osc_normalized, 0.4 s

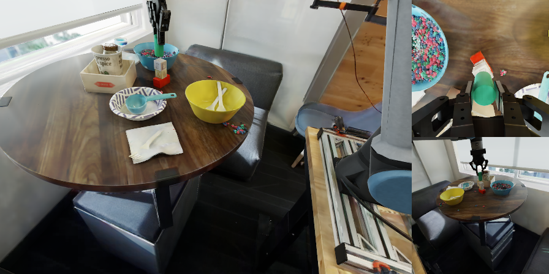R 709 -75 163, 0 0 -100, -75 66 0, 27. Camera 379 510 357, 17 -73 -67, -94 -32 11

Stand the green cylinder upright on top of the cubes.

[0.000, -0.001, -0.046, 0.000, 0.000, 0.000, 1.00]
